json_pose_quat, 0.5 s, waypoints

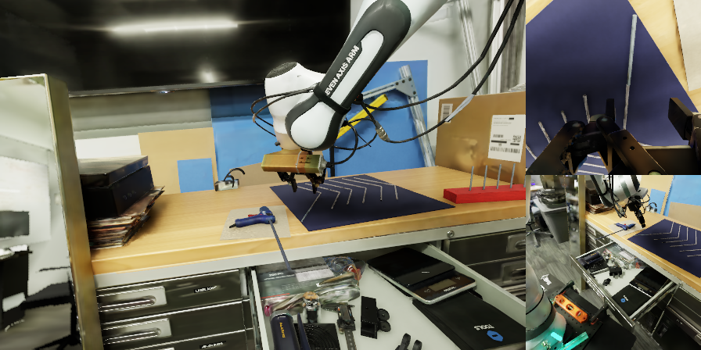R 702 23 83, 34 -31 -89, 69 73 1, 51. Camera 73 357 298, 92 -31 -23, -33 -94 -7
{"arm": {"position": [0.702, 0.023, 0.083], "rotation": [0.221, 0.361, 0.902, -0.082], "gripper": 0.051}}

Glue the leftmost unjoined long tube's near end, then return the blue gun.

{"arm": {"position": [0.705, 0.034, 0.084], "rotation": [0.174, 0.235, 0.950, -0.107], "gripper": 0.050}}
